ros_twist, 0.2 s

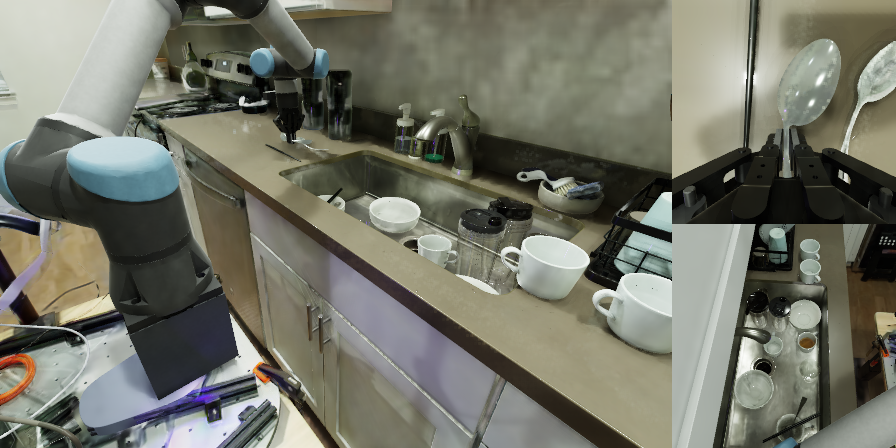R 564 509 47, 1 -5 -100, 99 12 0, 6. Camera -41 -499 362, 54 68 -50, 78 -63 0

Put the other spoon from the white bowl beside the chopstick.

twist: {linear: {x: 0.001, y: 0.001, z: -0.039}, angular: {x: 0.00, y: 0.00, z: 0.00}}
gripper: {position: 0.000}
